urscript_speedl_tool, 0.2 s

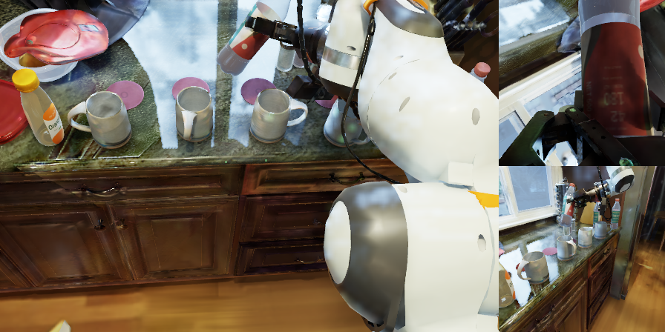R 78 635 740, -70 33 63, -68 -56 -46, 62. Camera 1091, 8 84 54, 100 -9 0

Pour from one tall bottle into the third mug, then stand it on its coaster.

speedl(in_tool([0.016, -0.071, 0.032, 0.31, 0.18, -0.64]), a=5)
rq_move(193)
